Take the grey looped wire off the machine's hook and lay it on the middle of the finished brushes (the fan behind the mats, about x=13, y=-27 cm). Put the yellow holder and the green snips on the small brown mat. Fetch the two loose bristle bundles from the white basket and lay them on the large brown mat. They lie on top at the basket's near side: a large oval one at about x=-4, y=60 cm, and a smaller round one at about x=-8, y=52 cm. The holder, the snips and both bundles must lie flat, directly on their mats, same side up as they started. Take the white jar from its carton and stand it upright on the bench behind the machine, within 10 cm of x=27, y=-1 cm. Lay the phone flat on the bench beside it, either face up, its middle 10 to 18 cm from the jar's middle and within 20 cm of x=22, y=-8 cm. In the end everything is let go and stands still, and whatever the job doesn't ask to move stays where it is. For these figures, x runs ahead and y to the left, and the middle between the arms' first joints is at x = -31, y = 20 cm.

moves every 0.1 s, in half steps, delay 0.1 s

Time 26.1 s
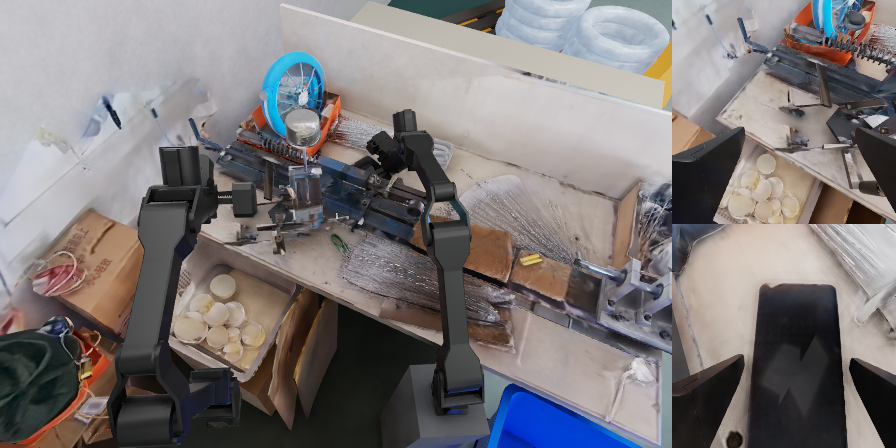C556 R534713444468583546581498559078 L445661374497568573600499505086

R552434532516528521500
R565426541522536528500
R547416516518534528492
R525406486510530523492
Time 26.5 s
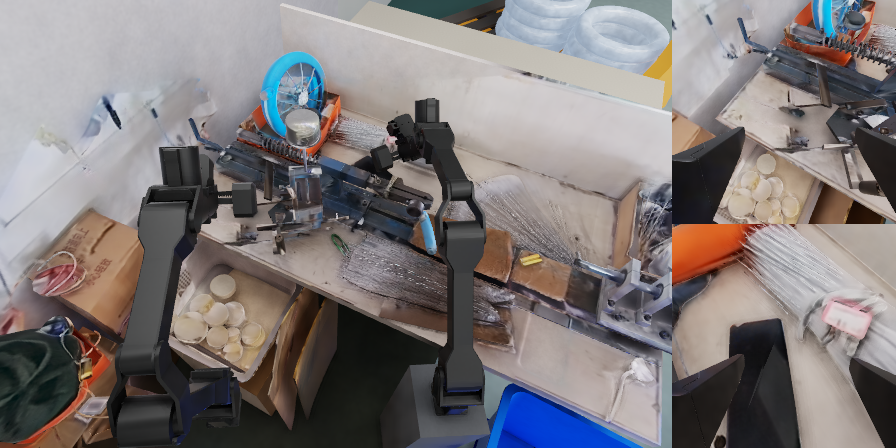C556 R547699450468570563592507539076 L445661374497568573600499505086

R490404447501520516485
R470408425495514510485
R453420410492506503485
R446428403490504499486
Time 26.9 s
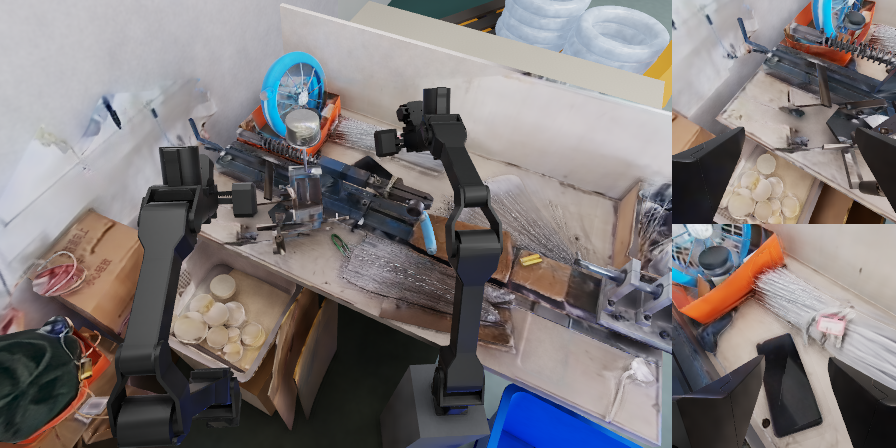C556 R542679437470569566595514529050 L445661374497568573600499505086

R442446397492500497485
R435460392494496496492
R431486390498494494507
R431500388501492492500
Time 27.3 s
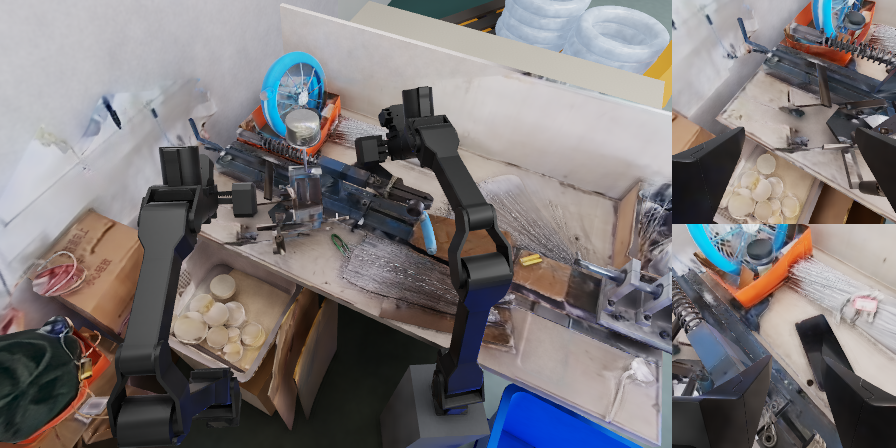C556 R528670416470572563594512531033 L445661374497568573600499505086

R431520390503488490500
R432528394507484491500
R434542396509482491500
R436548396509480491500
